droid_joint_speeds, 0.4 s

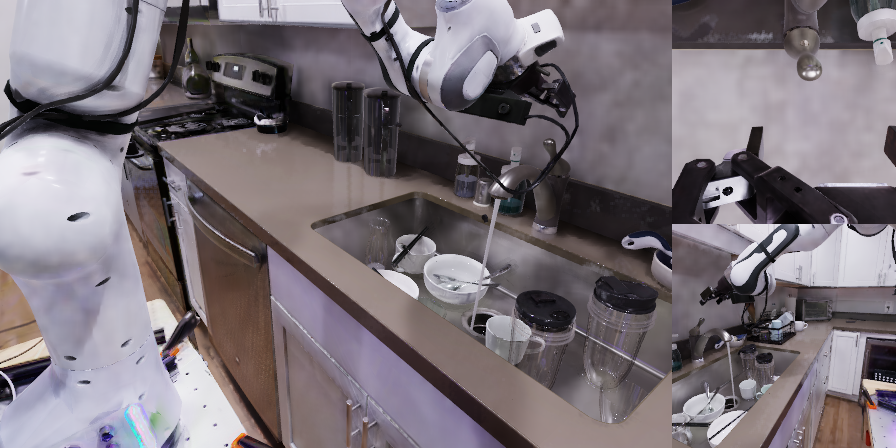R joints -11 22 9 -108 3 186 -6, 811 -50 297, 82 -1 -58, 1 100 1, 88. Camera -16 -490 467, 53 72 -44, 80 -60 -1

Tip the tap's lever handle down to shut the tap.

[0.00, 0.00, 0.00, 0.00, 0.00, 0.00, 0.00, 0.00]
